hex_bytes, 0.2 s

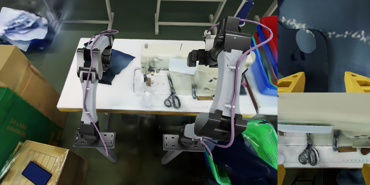R 278 531 460, 1 88 47, 100 0 -3, 93. L -229 808 667, -28 96 0, 13 4 99, 44. Camera 838, 0 86 50, 100 0 0

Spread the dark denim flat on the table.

80080080080080080000080B8117F47EE8067FFFFF
